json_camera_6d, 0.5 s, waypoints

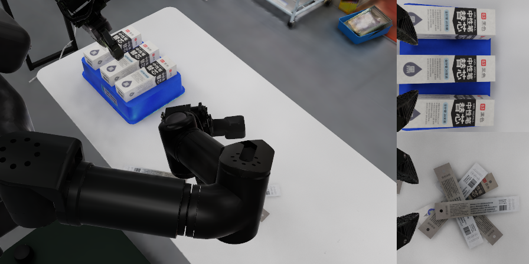R 16 113 1143, 19 58 79, 4 80 -60, 45. L -260 -237 1299, 18 44 88, 67 60 -44, 69. Camera 1064, 1 -60 -80
{"right": {"position": [0.016, 0.113, 1.143], "rotation": [0.982, -0.140, -0.127, 0.036, 0.799, -0.600], "gripper": 0.045}, "left": {"position": [-0.260, -0.237, 1.299], "rotation": [0.721, -0.667, 0.185, 0.668, 0.600, -0.440], "gripper": 0.069}}

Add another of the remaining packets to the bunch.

{"right": {"position": [0.092, 0.122, 1.120], "rotation": [0.975, -0.202, -0.095, 0.108, 0.799, -0.591], "gripper": 0.046}, "left": {"position": [-0.260, -0.237, 1.299], "rotation": [0.722, -0.667, 0.184, 0.668, 0.601, -0.440], "gripper": 0.069}}
